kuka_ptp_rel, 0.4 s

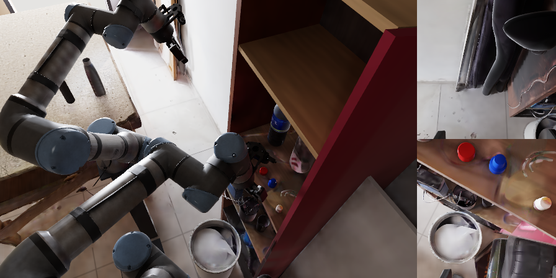R joints -62 -63 -126 -66 84 1, 392 -222 346, 27 2 -96, 43 -90 10, 87. L joints -45 -53 -111 -86 71 41, 373 304 514, 47 0 -88, -1 -100 0, 88. Camera 113 -574 1194, 23 56 -80, 92 -39 0

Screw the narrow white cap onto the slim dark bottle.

R: PTP_REL {A1 2.56, A2 -2.53, A3 -3.73, A4 2.70, A5 0.68, A6 -4.13}
